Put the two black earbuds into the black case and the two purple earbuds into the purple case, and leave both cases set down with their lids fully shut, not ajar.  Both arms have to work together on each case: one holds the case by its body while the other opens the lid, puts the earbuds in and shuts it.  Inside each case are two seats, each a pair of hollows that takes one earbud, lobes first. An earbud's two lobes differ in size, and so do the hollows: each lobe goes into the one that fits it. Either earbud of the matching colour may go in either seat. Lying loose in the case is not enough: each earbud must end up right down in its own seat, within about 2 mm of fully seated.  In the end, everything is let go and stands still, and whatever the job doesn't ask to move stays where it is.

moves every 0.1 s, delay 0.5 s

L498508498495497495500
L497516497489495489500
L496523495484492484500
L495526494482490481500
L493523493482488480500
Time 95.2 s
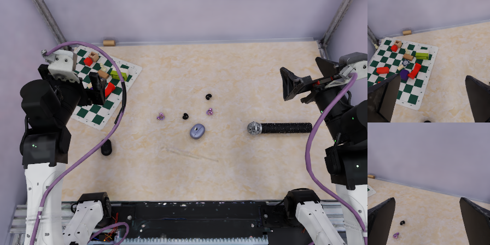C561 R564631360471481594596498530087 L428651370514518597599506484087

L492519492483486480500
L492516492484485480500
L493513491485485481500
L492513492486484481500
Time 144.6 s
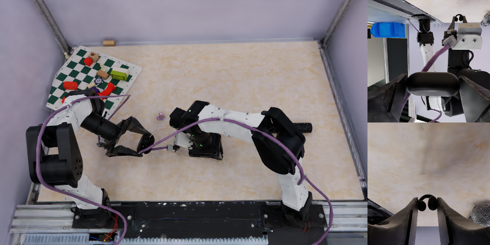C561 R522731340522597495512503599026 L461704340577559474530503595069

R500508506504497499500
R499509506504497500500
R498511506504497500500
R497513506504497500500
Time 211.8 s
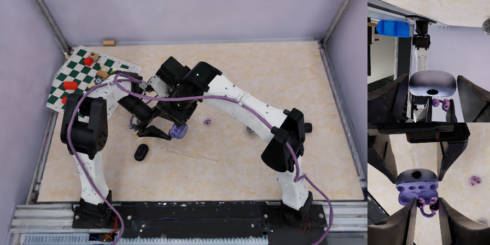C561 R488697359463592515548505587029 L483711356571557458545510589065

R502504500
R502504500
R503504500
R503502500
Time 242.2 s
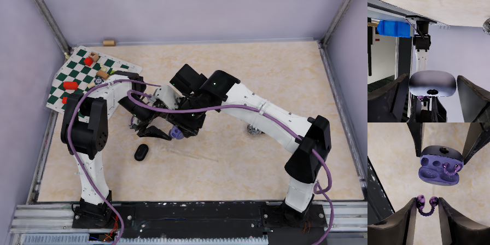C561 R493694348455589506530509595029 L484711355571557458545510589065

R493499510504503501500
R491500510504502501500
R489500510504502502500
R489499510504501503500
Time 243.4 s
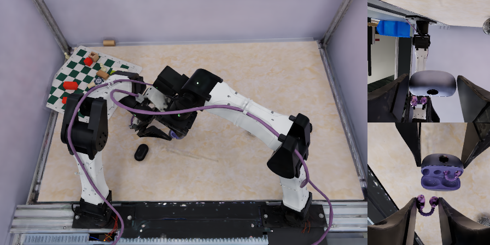C561 R489694348465593510539505592029 L484711355571557458545510589065

R498498502
hold
hold
R502499500
R503500499
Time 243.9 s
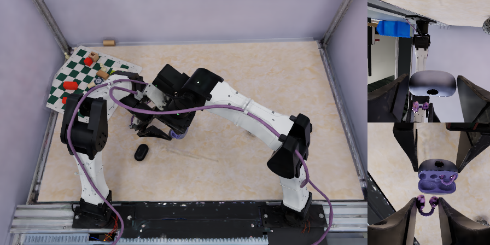C561 R487692350462592514540503592029 L484711355571557458545510589065

R503500500
R503500500
R503500500
R503500500
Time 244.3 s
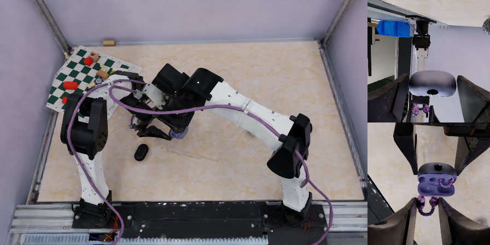C561 R486692350461591514540503592029 L484711355571557458545510589065

R502500500
R502499500
R501498499
R501498499
R501498499
R501498499
R501498499
R501498499
R498504500
R495508501499501500500
R493511502
R491512503
R491515503
R491517503
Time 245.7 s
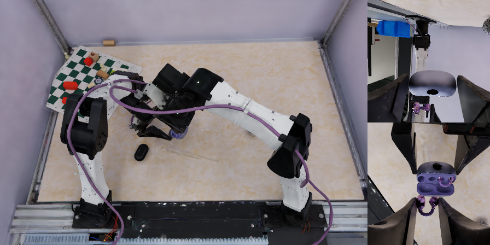C561 R487693350462591514540503591029 L484711355571557458545510589065

R492513502
R491512503
R491514502
R492514502
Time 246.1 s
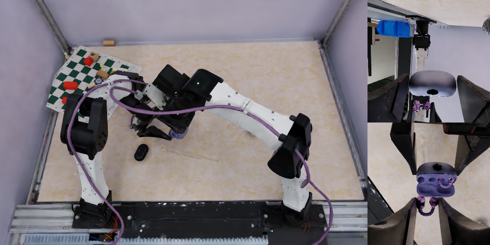C561 R487694350462591514540503591029 L484711355571557458545510589065

R492512501
R493509501
R493508501
R494508501
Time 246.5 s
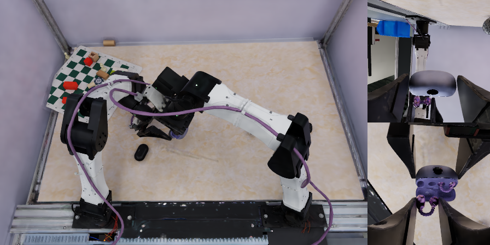C561 R486696351462591514540503591029 L484711355571557458545510589065

R494507500
R495507500
R496507500
R497507499
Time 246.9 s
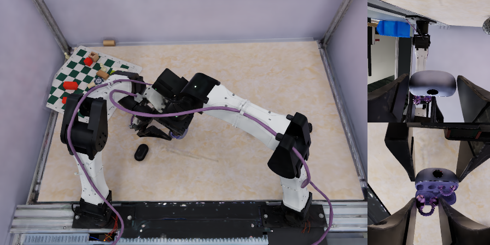C561 R486698351462591514540503591029 L484711355571557458545510589065

R497507499
R498505498
R499502498
R499499499
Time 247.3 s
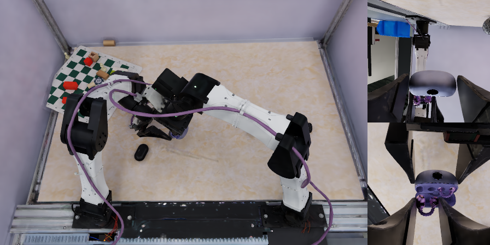C561 R485698351461591515541503591029 L484711355571557458545510589065

R499498499
hold
hold
hold
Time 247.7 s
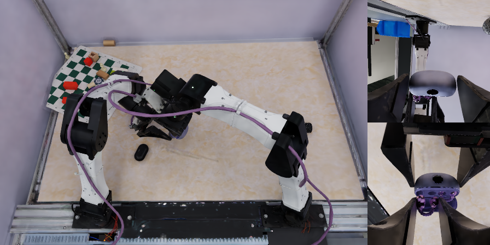C561 R484700351462592514541503591029 L484711355571557458545510589065

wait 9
R500500500
R500502500
R499504500
R498505500
R497507501
R496509501
R497509501
R498509501
R499509500
R500510500
R500510500
R500510500
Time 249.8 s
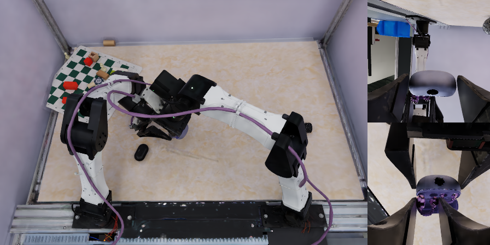C561 R483700351461591514541503591029 L484711355571557458545510589065

R500509500
R501507500
R501504500
hold
hold
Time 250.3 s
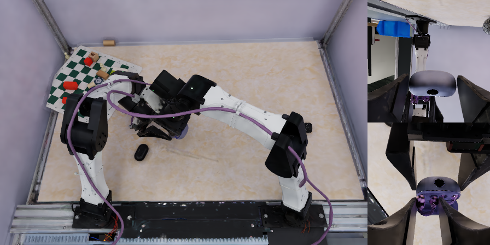C561 R483700352461591515541503591029 L484711355571557458545510589065

hold
hold
R500499500500500501514
R500499500500500501507
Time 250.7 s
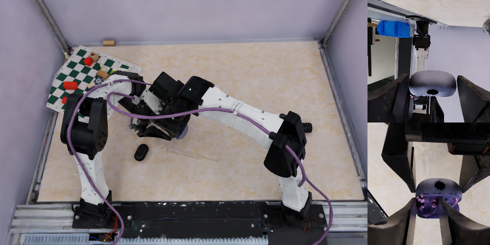C561 R483702351462591514541503591029 L483711355570557458545510589065

hold
R500497500
R500497500
R500497500
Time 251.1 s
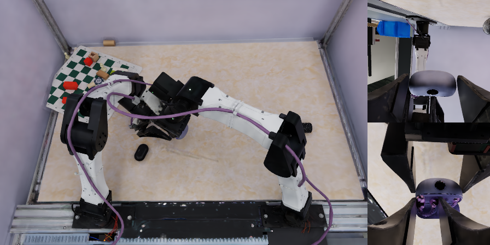C561 R483702351462591514541503591030 L483711355570557458545510589065

R500497500
R503493500
R505488499
R509478498
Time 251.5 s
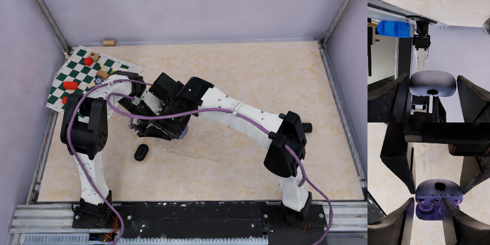C561 R483703351462591513541504591036 L483711355570557458545510589065

R514468496
R519461495501501503500
R523458494502502506500
R527468495505503512494
R528481495507504518494
R524495498508505523488
R513497504511505528488
R503495510514505531488
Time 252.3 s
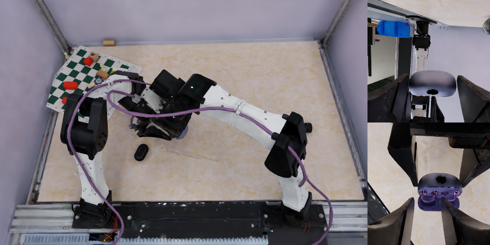C561 R484698350461591513541504591036 L483711355570557458545510589065

R500493512516504532488
R495496512517503533490
R492499512517502532492
R488495513514502526494
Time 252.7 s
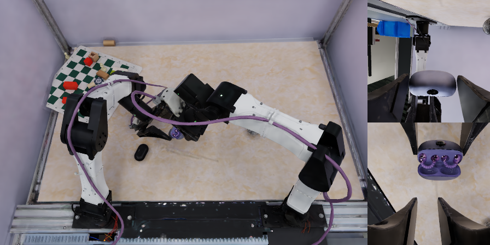C561 R496696346451586517543507590025 L483711355570557458545510589065

R483492514512501520495
R480488515510501517500
R483492513509501514500
R488496509506501510500
